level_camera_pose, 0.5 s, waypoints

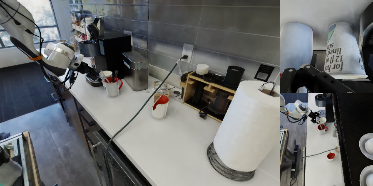R -272 440 880, 69 67 26, -37 1 93, 88. Camera 530, 0 54 84, 100 0 0
R432610470569567526463501593088

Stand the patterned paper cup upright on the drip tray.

R439612475570567527463501593088
